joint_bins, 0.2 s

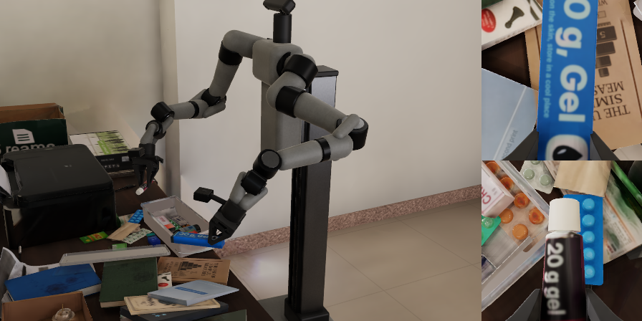R joints -13 28 -33 -114 -4 63 -44, 502 -33 113, 20 49 -85, 86 -51 -9, 25. L joints 43 71 48 -118 29 35 -55, 402 435 126, 42 -32 -85, -60 -80 0, 27. Torso joints 697. Base. Camera 775 1716 832, -31 -89 -34, -94 33 0

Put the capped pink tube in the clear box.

106 127 106 151 128 107 97 58 128 128 128 128 128 128 128 58 128 128 128 128
